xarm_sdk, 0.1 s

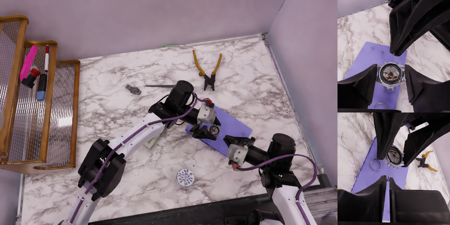R 289 -233 113, 59 74 -33, 73 -30 62, 5. L 320 -196 120, -40 -89 -21, -91 40 1, 49. Camera 74 -24 891, 39 -1 -92, -6 -100 -1
right.set_servo_cartesian([289.0, -232.8, 112.6, 118.5, -45.6, 120.3])
right.set_gripper_position(53)
left.set_servo_cartesian([320.1, -195.9, 119.9, 178.5, -77.6, -112.4])
left.set_gripper_position(492)

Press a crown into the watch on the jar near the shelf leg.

right.set_servo_cartesian([295.1, -233.1, 121.1, 117.1, -44.8, 121.3])
right.set_gripper_position(0)
left.set_gripper_position(76)
